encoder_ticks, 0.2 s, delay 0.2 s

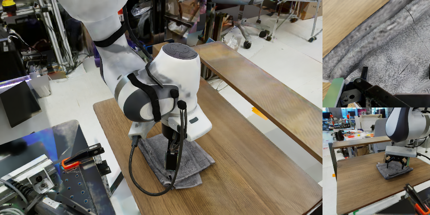R joints 10 40 -2 -124 8 166 38, 537 71 13, 2 2 -100, 59 81 3, 88. Camera 311 -306 589, 33 67 -66, 90 -44 0
2164,2504,2024,636,2133,3932,2475,88

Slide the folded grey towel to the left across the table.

2263,2535,1995,716,2130,3864,2570,88
